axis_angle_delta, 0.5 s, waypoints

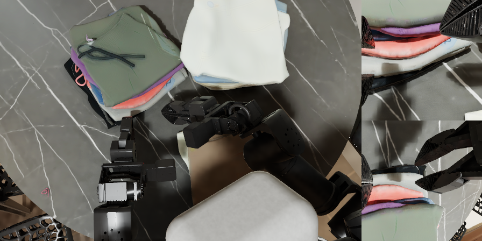R 411 25 144, 41 65 -64, 84 0 54, 0. L 411 127 111, 73 -20 -66, -64 15 -75, 31. Camera 158 50 1098, 22 -6 -97, -26 -96 0

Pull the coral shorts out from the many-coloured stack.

right position: 0.3 0.8 -0.4; rotation: -0.39 -0.29 0.87 0.5
left position: 0.3 -0.6 -0.1; rotation: 0.54 -0.19 -0.82 0.6; gripper: 3.0
